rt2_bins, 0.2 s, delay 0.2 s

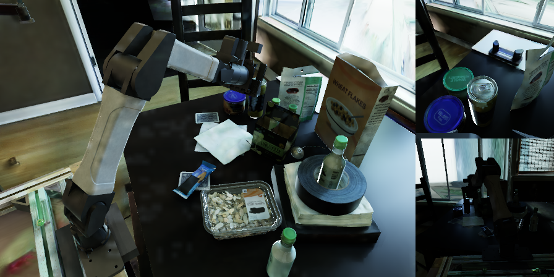R 583 201 151, 82 31 -47, 36 -93 1, 71. Camera 56 -397 634, 39 64 -66, 84 -54 -2

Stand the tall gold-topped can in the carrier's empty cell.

0 129 129 130 128 126 129 11
